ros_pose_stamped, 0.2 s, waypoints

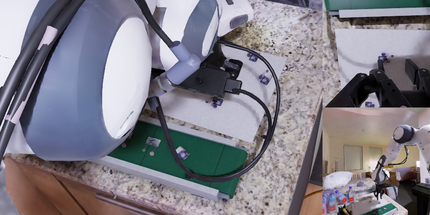R 533 -105 68, 2 0 -100, 30 96 0, 39. Camera 9 -204 863, 51 19 -84, 10 -98 -16
pose: {position: {x: 0.5327, y: -0.1048, z: 0.0679}, orientation: {x: 0.150, y: 0.989, z: 0.000, w: 0.009}}
gripper: {position: 0.0387}

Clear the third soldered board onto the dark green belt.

pose: {position: {x: 0.5455, y: -0.1186, z: 0.0370}, orientation: {x: 0.150, y: 0.989, z: -0.002, w: 0.001}}
gripper: {position: 0.0385}
